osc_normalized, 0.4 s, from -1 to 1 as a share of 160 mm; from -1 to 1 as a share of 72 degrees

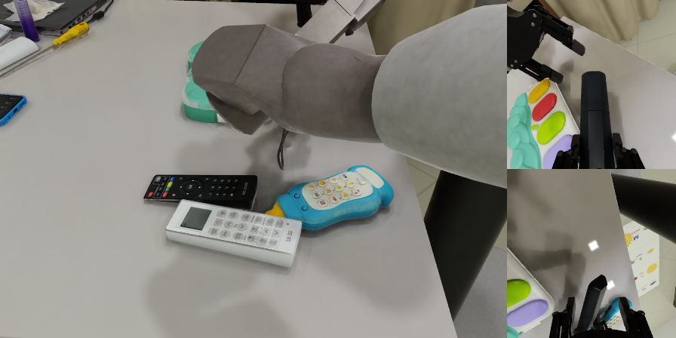R 273 -74 122, -23 38 -90, -86 34 37, 55. L 312 35 83, -22 -83 -51, -73 49 -48, 40. Camera 339 627 417, 6 -77 -64, -100 -8 1

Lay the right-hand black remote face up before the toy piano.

[0.097, 0.105, 0.149, 0.191, 0.117, -0.038, -0.60, 0.029, 0.004, 0.223, -0.187, -0.363, -0.172, 1.00]
